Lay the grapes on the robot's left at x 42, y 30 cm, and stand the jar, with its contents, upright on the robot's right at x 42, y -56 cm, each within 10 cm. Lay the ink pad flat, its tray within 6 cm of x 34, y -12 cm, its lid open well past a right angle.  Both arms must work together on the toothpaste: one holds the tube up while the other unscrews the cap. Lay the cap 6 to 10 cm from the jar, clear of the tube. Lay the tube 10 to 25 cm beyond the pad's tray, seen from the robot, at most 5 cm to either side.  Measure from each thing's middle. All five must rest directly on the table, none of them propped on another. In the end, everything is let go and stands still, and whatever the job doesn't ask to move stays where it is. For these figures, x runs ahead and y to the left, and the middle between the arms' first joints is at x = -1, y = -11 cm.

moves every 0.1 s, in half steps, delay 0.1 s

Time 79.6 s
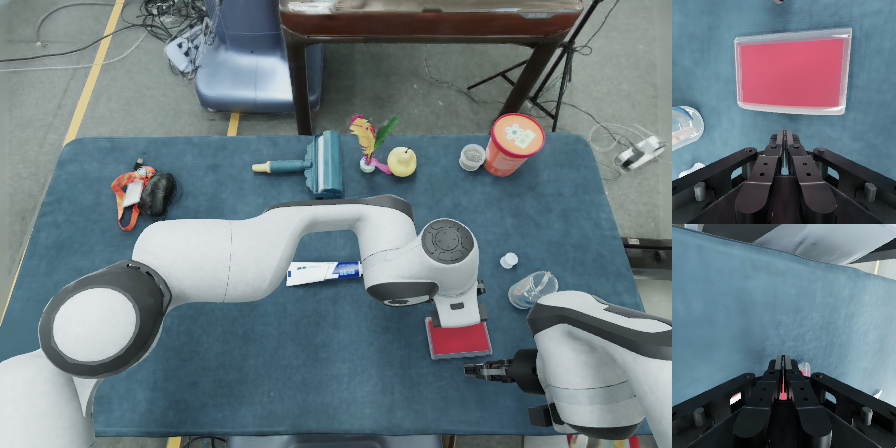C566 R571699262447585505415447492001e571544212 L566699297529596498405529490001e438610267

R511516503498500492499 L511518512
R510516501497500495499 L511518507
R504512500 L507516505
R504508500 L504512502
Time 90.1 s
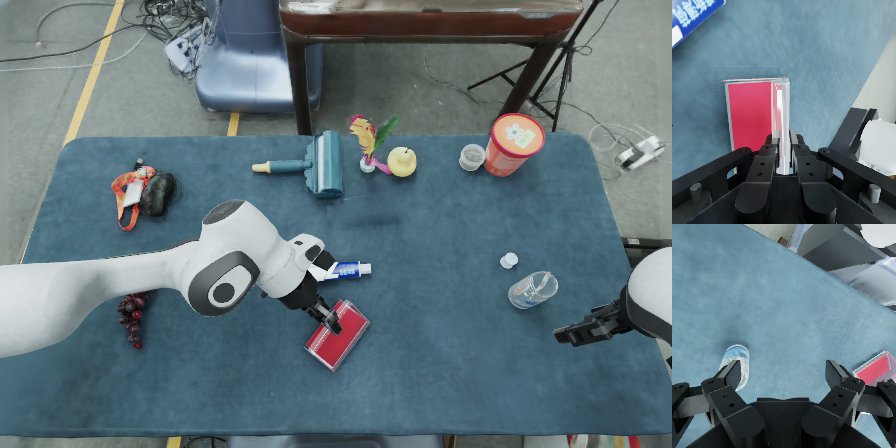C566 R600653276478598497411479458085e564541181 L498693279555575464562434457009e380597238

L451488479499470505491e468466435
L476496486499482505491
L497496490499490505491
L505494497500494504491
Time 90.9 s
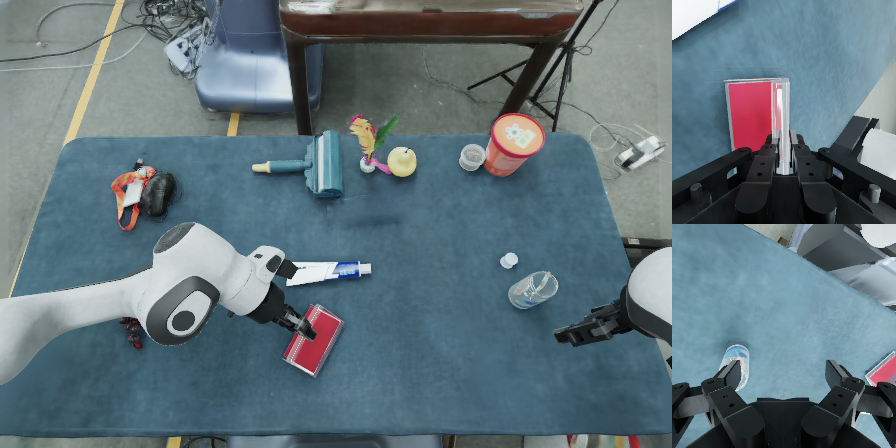C566 R600653276478598497411479458085e564541181 L491693277558576470566435464009e373594228

L504492500
L503492501
L503494501
L501494502
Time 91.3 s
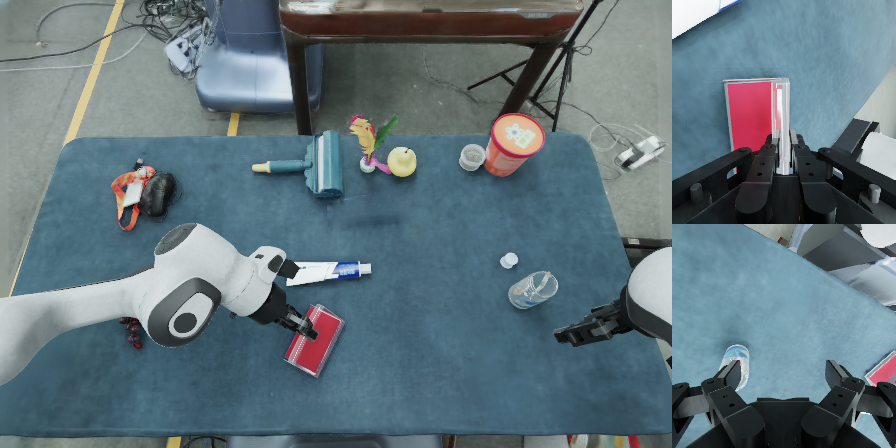C566 R600653276478598497411479458085e564541181 L492693277557577471568436465009e374593228

hold
hold
hold
L502498499498500497530
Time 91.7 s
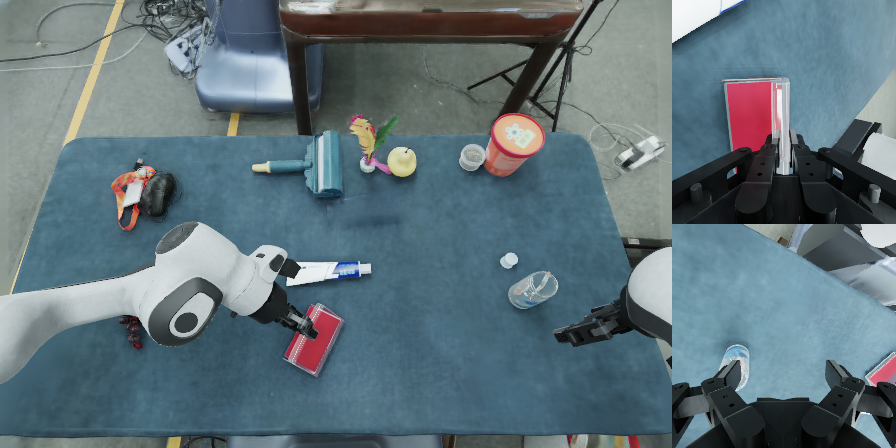C566 R600653276478598497411479458085e564541181 L492692277556578471569437465009e374592228

L502498499498500497530
L500500500500500496528
L500500500501502497519
L500500500501502497509
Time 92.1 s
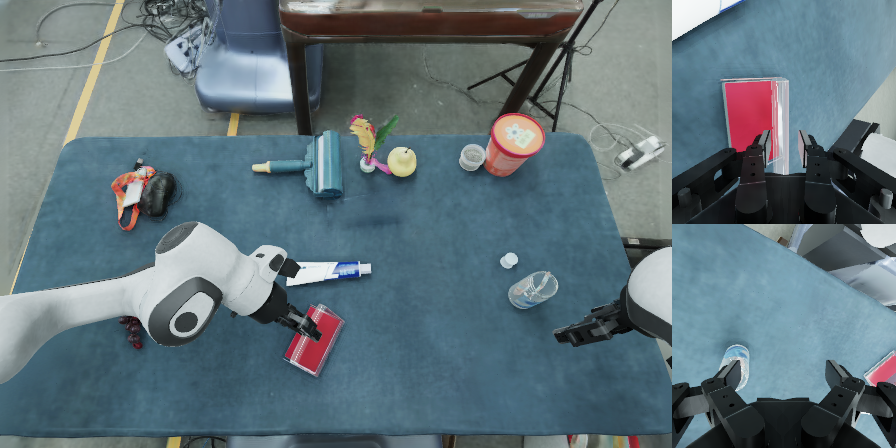C566 R600653276478598497411479458085e564541181 L492692277556577471569436466033e374592228

hold
hold
hold
hold
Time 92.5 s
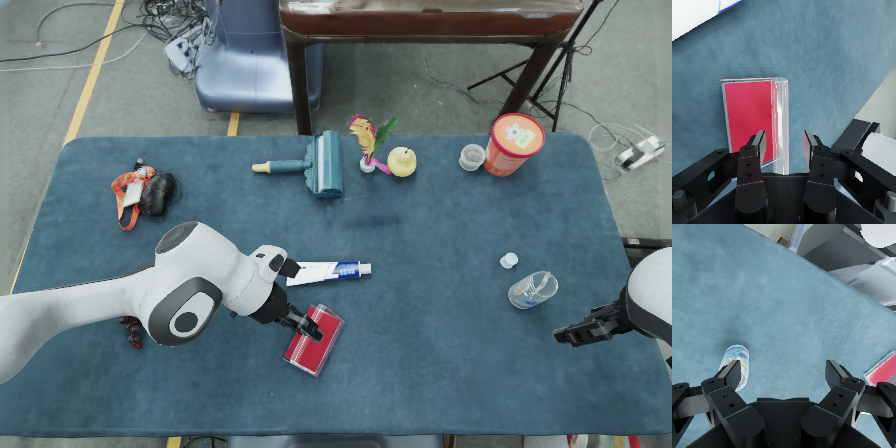C566 R600653276478598497412479458085e564541181 L492692277556577471569436465038e374592228

hold
hold
hold
L517496490499500498540
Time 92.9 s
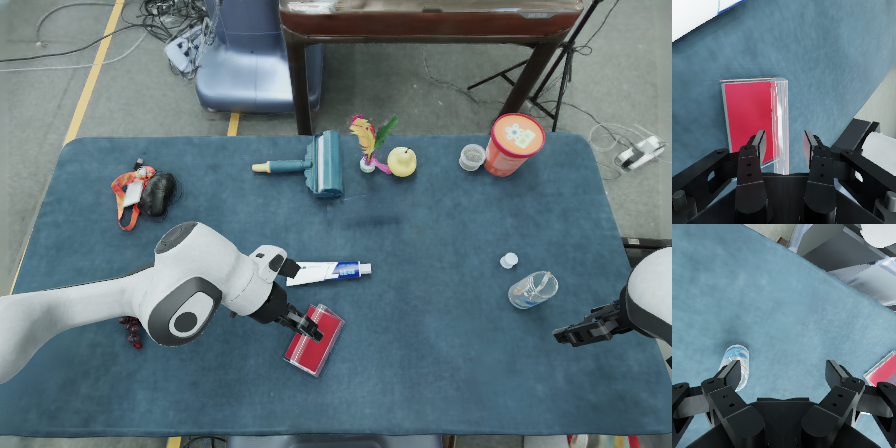C566 R600653276478598497412479458085e564541181 L492692277557577471568436465038e374592228

L535490480499500498540
L551482473500500500540
L563474469498500501534
L569470468499498503524
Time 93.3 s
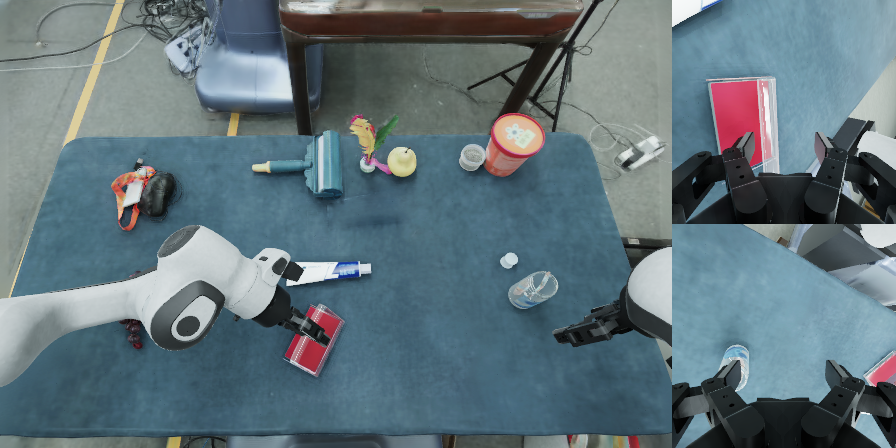C566 R600653276478598497412479458085e564541181 L496690274558575470566434464070e375593229

L570468469500498504515
L569474468499496505506
L566480467499496507500
L566492467500496509500
